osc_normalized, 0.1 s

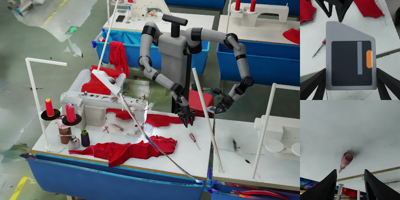R 310 306 64, 24 42 -87, -92 39 -7, 40. L 227 456 193, 19 -52 -83, -98 -8 -17, 68. Camera 2014 1104 1600, -68 -44 -58, -54 84 0

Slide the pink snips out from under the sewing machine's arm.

[-0.005, -0.014, 0.019, 0.000, 0.000, 0.000, 0.11, -0.001, 0.004, 0.005, 0.007, 0.001, -0.005, 0.40]
